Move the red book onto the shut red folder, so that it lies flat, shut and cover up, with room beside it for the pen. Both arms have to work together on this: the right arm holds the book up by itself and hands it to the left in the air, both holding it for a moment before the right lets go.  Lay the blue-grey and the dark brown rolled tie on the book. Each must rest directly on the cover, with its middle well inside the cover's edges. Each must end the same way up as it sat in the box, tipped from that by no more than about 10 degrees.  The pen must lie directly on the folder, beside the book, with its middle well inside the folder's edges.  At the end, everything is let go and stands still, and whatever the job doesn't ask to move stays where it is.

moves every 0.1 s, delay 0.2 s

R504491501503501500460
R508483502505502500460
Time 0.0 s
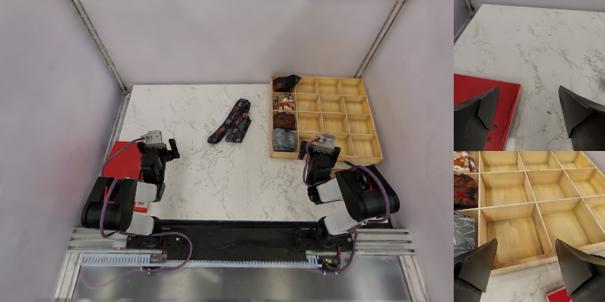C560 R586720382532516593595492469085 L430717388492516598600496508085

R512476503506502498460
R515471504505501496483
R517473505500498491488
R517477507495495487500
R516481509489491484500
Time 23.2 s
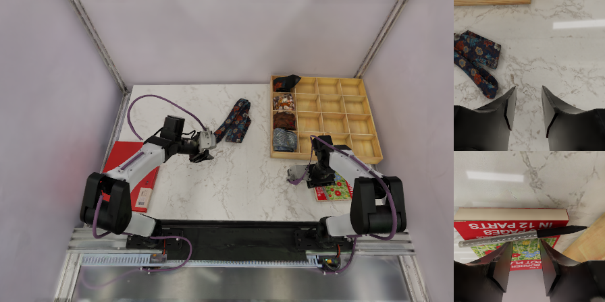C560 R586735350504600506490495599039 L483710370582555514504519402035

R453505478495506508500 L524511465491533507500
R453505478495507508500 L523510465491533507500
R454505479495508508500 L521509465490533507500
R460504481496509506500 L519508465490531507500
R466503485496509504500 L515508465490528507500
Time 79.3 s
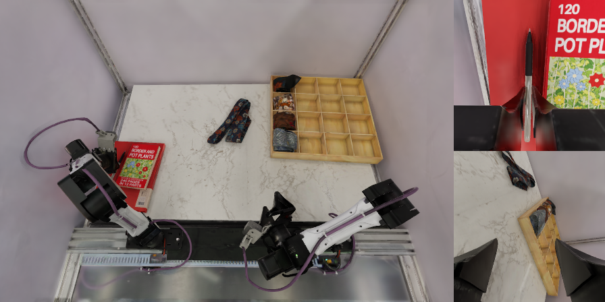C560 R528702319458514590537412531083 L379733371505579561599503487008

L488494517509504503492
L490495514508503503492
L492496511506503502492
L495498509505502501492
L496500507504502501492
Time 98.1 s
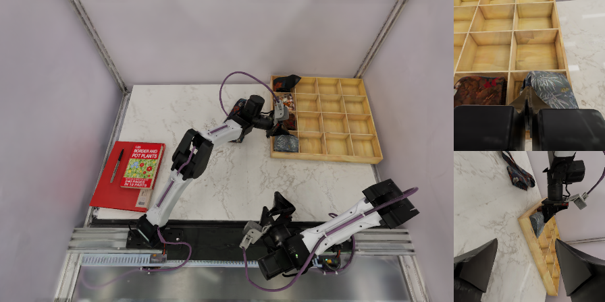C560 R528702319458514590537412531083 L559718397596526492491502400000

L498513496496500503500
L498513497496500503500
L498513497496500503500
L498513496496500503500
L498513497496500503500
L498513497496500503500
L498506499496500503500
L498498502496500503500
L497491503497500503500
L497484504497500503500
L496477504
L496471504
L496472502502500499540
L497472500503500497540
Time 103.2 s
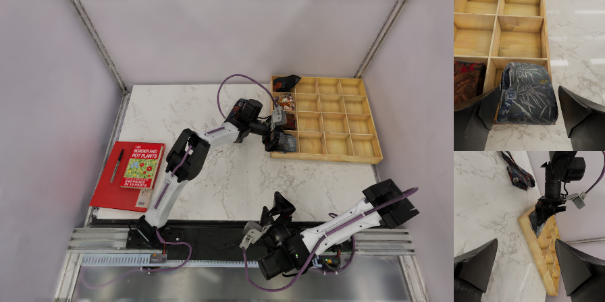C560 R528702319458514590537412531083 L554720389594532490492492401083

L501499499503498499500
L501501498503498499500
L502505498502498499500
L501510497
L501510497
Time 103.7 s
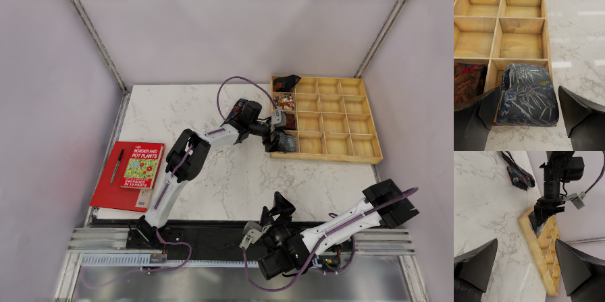C560 R528702319458514590537412531083 L554721389595530492493495400083

L501512497
L500516497
L500517497
L500520497499498503500
L499522497499498503500
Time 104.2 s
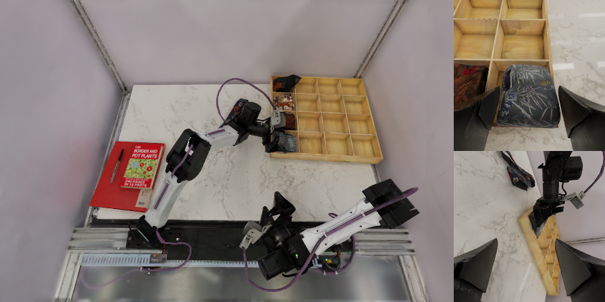C560 R528702319458514590537412531083 L554721389596528492493497400083

L499523496498498503500
L499521496498498503500
L499519497498498503500
L499517497499498503500
L499517497499498503500
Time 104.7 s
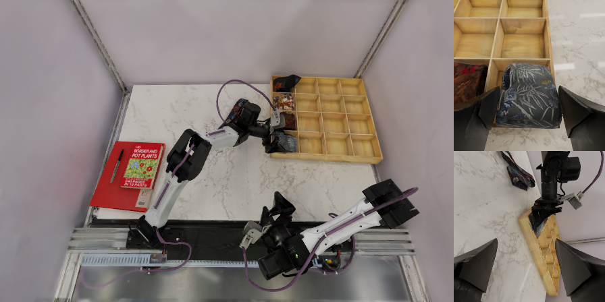C560 R528702319458514590537412531083 L554723389596528492493498400083

L499517496498498503500
L499515496498499503500
L500511497499499503500
L501505498
L501502499
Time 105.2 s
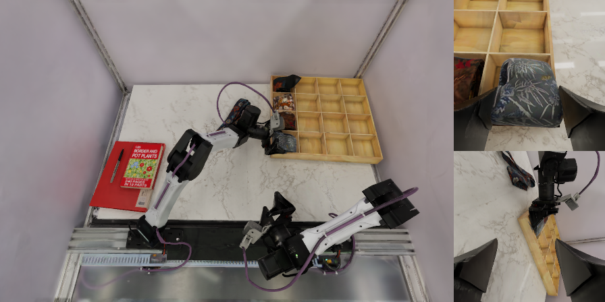C560 R528702319458514590537412531083 L554726389595529493494497400083

hold
hold
hold
L499498500
L499495501
L500492502500501500500
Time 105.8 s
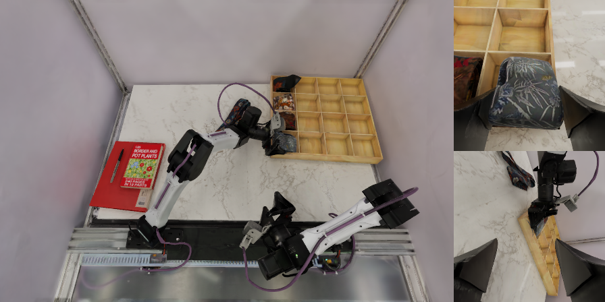C560 R528702319458514590537412531083 L554727389595530494495497400083

L500489502
L501489503
L501489503
L501489503501501498460
L501489503501501498460
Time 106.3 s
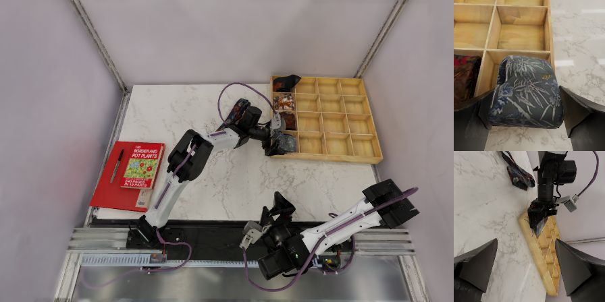C560 R528702319458514590537412531083 L554727389595532494495496400083

L501489503501501498460
L500489505500499498460
L500490505500499498460
L500490505500499498460
L501490504
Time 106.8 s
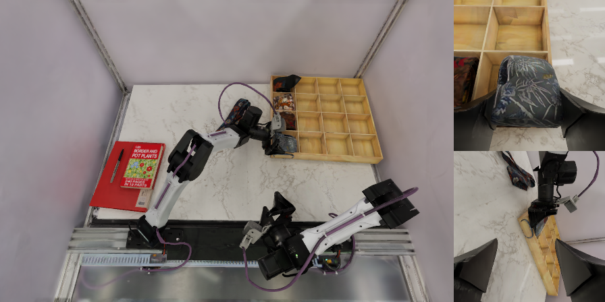C560 R528702319458514590537412531083 L554727388595532492493497400073

L502490503
L502490502
L502490502
L503490502
L503490502
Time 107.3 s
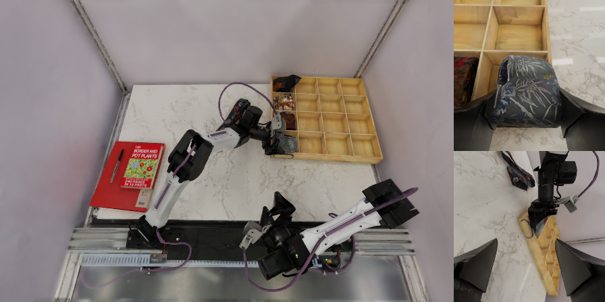C560 R528702319458514590537412531083 L554727388594532492493496400073

L502491502
L502492502
L502493502
L502493502
L501494502
L501494502
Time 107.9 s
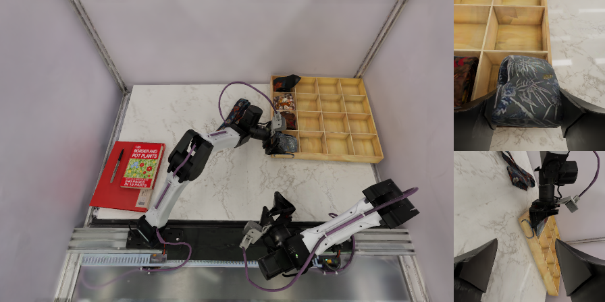C560 R528702319458514590537412531083 L554726388595532492493495400073

L501495501
L501495501
L501496501
L501496501
L500496501
L500497501
L500497501
L500497501
L500497501
L500497501
L500497501
L500498501
L500498501
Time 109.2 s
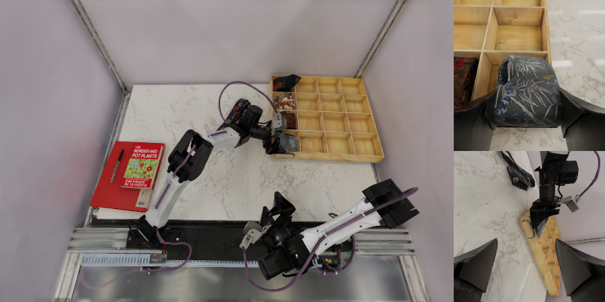C560 R528702319458514590537412531083 L555726388595531492493495400073

L500498501
L500498501
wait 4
L500498500501500500514
L500499500501500500512
L500499500501500500512
L498504497498500502500
L495518494494500505500
L493527492492500507500
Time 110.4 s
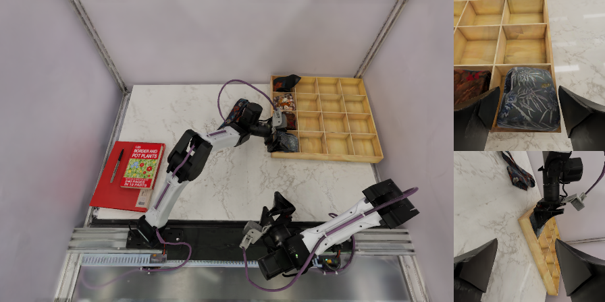C560 R528702319458514590537412531083 L556719390597525494493503400084

L493529492491500507500
L493527492491500507500
L494524493492500507500
L495522496493500506500
L497520500495500505500
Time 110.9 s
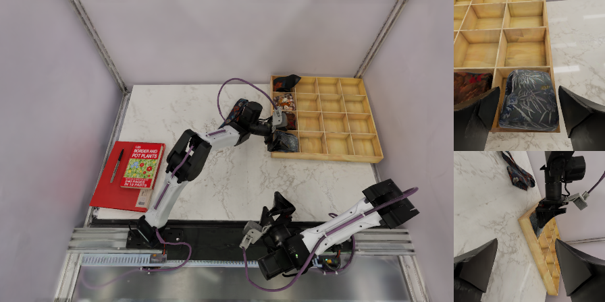C560 R528702319458514590537412531083 L556719390596526494493502400084

L498517501496500504500
L498515501497500503500
L499516500497500503500
L499518499497500503500
L499518499497500503500
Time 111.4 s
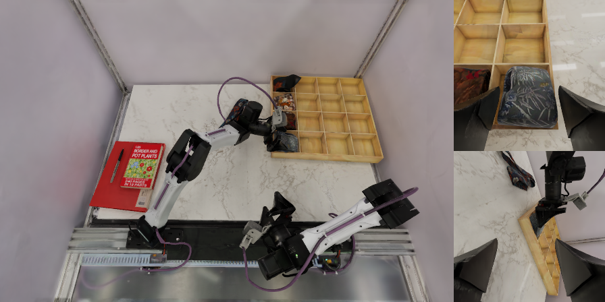C560 R528702319458514590537412531083 L556719390596528493493500400084

L499518499497500503500
L499517499497500503460
L499516499497500502460
L499510499498500501460
L499509499498500502460
L499508499498500502460
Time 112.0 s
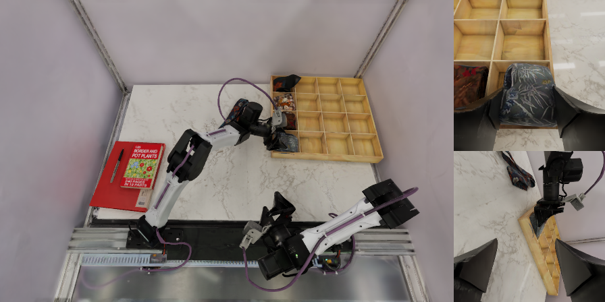C560 R528702319458514590537412531083 L555721390596529493493498400066

L499508499498500501460
L498507498
L498507498
L498507498
L498507498
L498506498
L498506498
L498506499
L499506499
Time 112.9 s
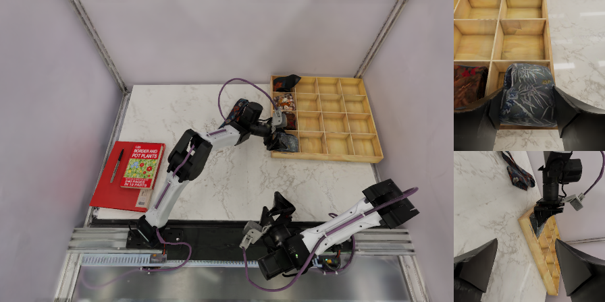C560 R528702319458514590537412531083 L556722390596528492492498400066

L499505499
L499505499
L499505499
L499505499
L499505499
L499505499
L499505499
L499504499
L499504499
L499504499
L499504499
L499504502
L499503505
L499503505
L500502508
L500501511
L500502511
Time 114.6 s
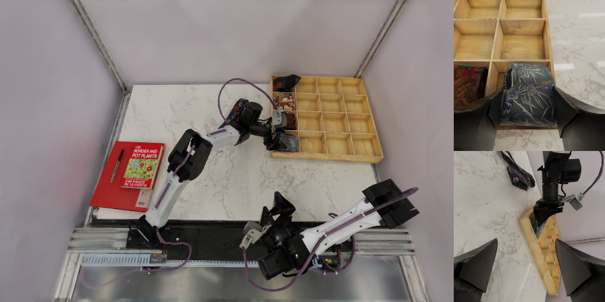C560 R528702319458514590537412531083 L556722390596528491492497400066

L499502509
L499502507
L499502507502498502490
L499502507502498502490
L499501508502498501520
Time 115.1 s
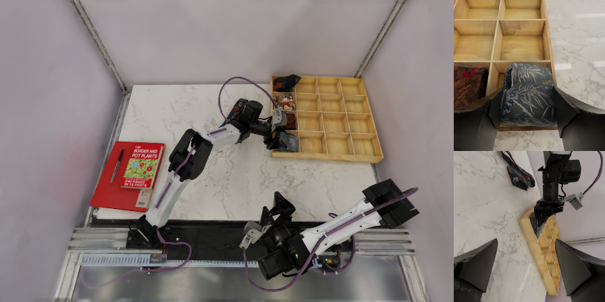C560 R528702319458514590537412531083 L556722391596528490490496401066

L499502507502498501520
L499502506502498501518
L500493506504499499500
L502486504506500498500
L502486504506500498500
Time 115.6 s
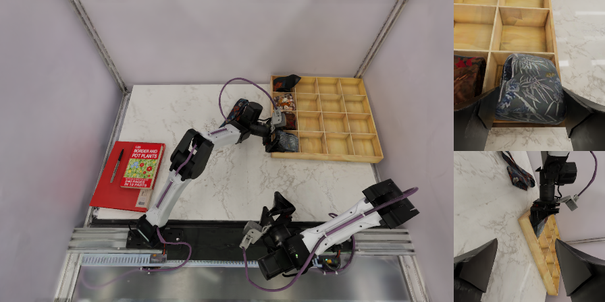C560 R528702319458514590537412531083 L555726391595531490493492401084

L502486504505500498500
L502488503505500498500
L502490502505500498500
L502492502504500498500
L502493501504500498500
L502494501503500498500
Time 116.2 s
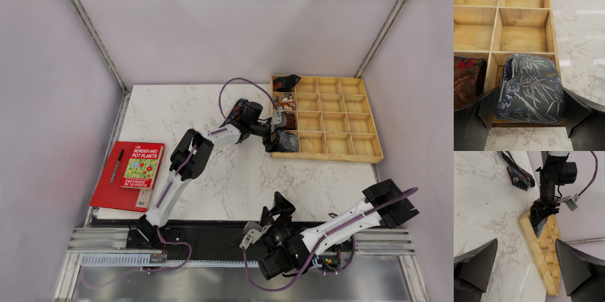C560 R528702319458514590537412531083 L555726392595531490492493401084

L502494501503500498500
L502493501503500498500
L502494501503500498500
L502493501503500498460
L502494501503500498460
L502493500502500498460
L502492499501500498460
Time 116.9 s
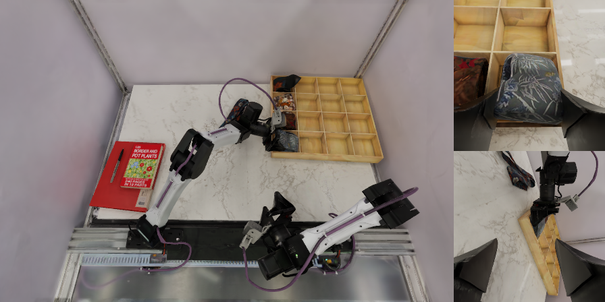C560 R528702319458514590537412531083 L555727392595531491492495400071

L502492498500500498460
L502492499500500498460
L501492499
L501492499
L501492499
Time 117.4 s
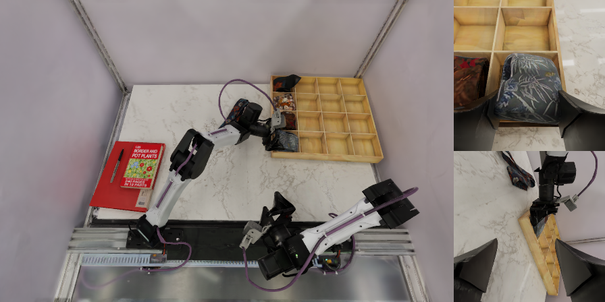C560 R528702319458514590537412531083 L555727392595531492493497400068

L501492499
L501493499
L501493499
L501494499
L501494499
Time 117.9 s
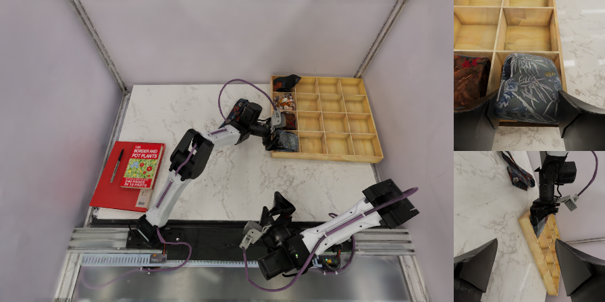C560 R528702319458514590537412531083 L555727393595531493494497400068

L501494499
L501495499
L501495499
L501495499
L501495499
L501496499
L500496499
L500496499
L501496499
L501497499
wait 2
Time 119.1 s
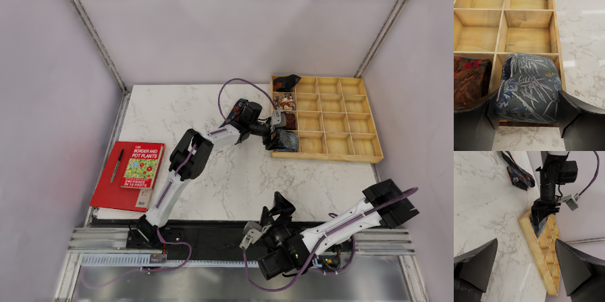C560 R528702319458514590537412531083 L555726393595530493494497400068

hold
L501493500
L502486501
L502478502
L503469503
L503460504
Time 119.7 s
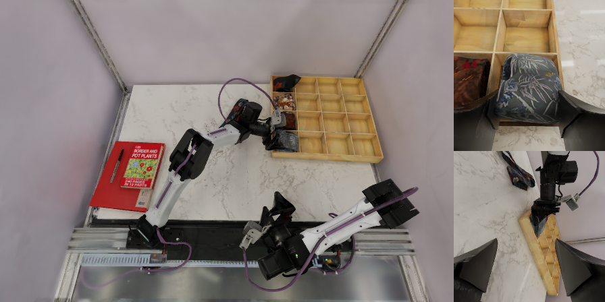C560 R528702319458514590537412531083 L555726392595531492493495400068

L503457503
L502455502
L501456501
L500456500
L499456500
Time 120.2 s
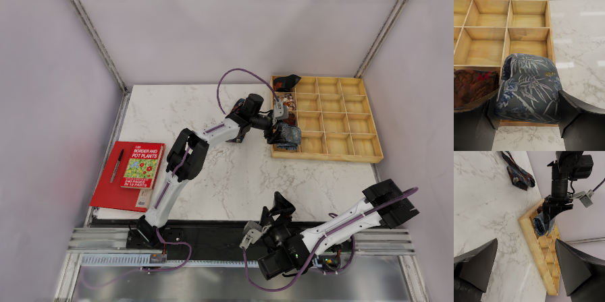C560 R528702319458514590537412531083 L555713393595530493493497400068

L499469499
L499481499
L499493499
hold
hold
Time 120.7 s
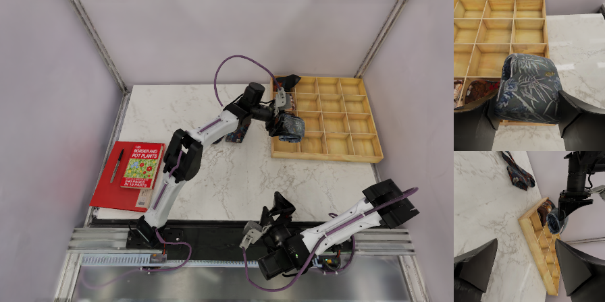C560 R528702319458514590537412531083 L555700393595529493493498400068

L501498502
L502498503
L502499502
L501502501
L500506501
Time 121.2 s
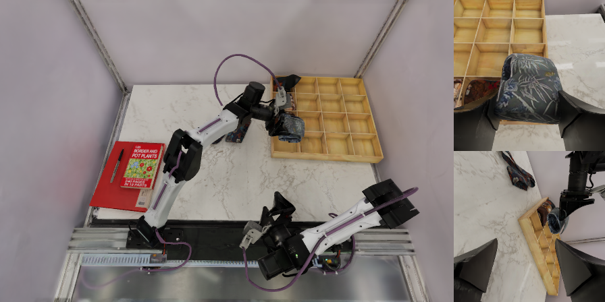C560 R528702319458514590537412531083 L555699393595530493493497400068

L500507501
L500507501
L501507500
L490505498499498501490
L480503497499496501490
L471501495499493501490
L467487495501492499490
L465472501506490496490
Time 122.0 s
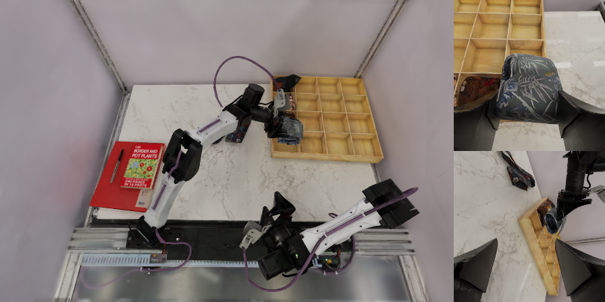C560 R528702319458514590537412531083 L553704391594532492494493400068

L465467504508489495490
L462473504508487495490
L460482504506485497490
L457489503504484498490
L455491505504482498490
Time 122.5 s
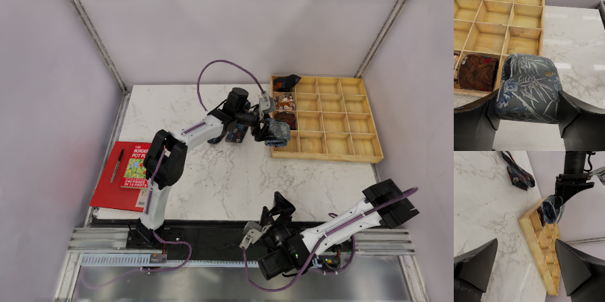C560 R528702319458514590537412531083 L539700388595532500503492400068

L453490506505482498490
L452489506505481497490
L453488506506481497490
L453490505505481498490
L453491505505482498490
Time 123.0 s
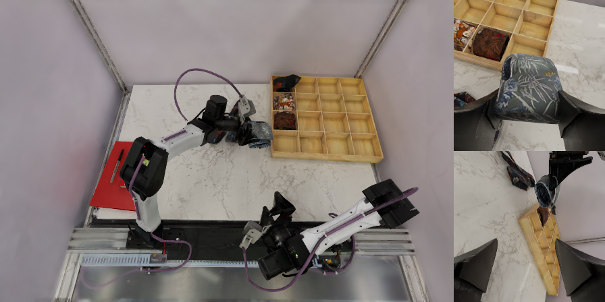C560 R528702319458514590537412531083 L522700386593532517520491402068

L452493505505482499490
L451495504504481499490
L450496503504481499490
L451496502503481499490
L450497503503481499490
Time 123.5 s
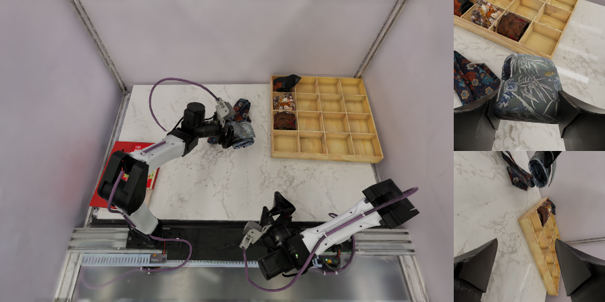C560 R528702319458514590537412531083 L504698386589531534538492408068

L450498503503481499490
L450499502503482500490
L450501501503482500490
L450501501502482500490
L449503500501482500490
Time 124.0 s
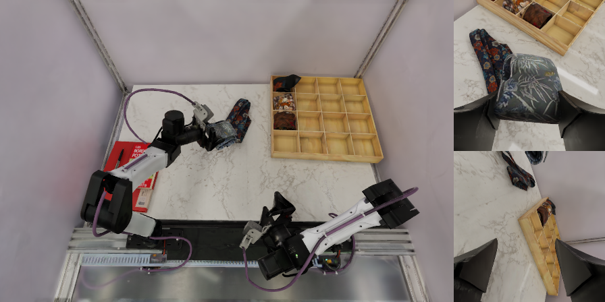C560 R528702319458514590537412531083 L486697385581530551556492417068

L450503499501482500490
L449505498500482501490
L450508496499483501490
L449510496498483501490
L449512495497483501490
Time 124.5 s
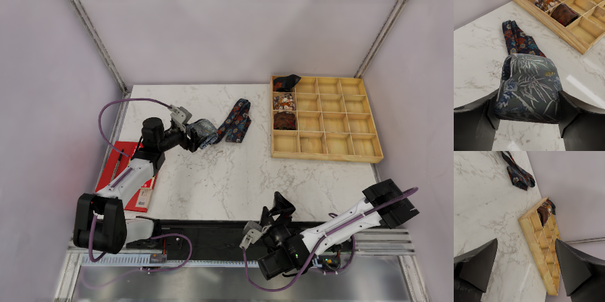C560 R528702319458514590537412531083 L466694385568526568572494431068

L450513494496483501490
L452513493496484500490
L453514492496484500490
L453515491496485500490
L454516490496486500490
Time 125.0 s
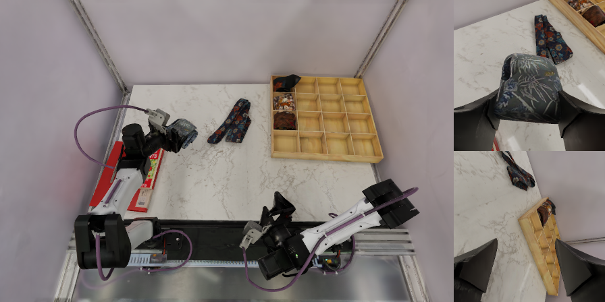C560 R528702319458514590537412531083 L447694385552526581585494448068

L455515490497486499490
L456515490497487499490
L457515490497487499490
L457516491497488500490
L458517491497489500490
